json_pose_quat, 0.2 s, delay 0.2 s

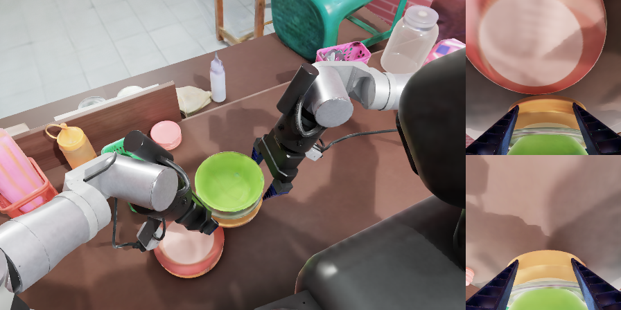R 373 4 77, 4 35 -93, -99 11 0, 77. L 363 147 79, 8 -35 -93, 97 25 -1, 77. Camera 25 242 783, 52 -26 -81, -44 -90 0
{"right": {"position": [0.373, 0.004, 0.077], "rotation": [0.134, -0.655, 0.734, 0.121], "gripper": 0.077}, "left": {"position": [0.363, 0.147, 0.079], "rotation": [0.143, 0.601, 0.778, -0.116], "gripper": 0.077}}

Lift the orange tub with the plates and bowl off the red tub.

{"right": {"position": [0.379, -0.011, 0.082], "rotation": [0.139, -0.653, 0.733, 0.128]}, "left": {"position": [0.372, 0.121, 0.082], "rotation": [0.149, 0.606, 0.772, -0.119], "gripper": 0.076}}
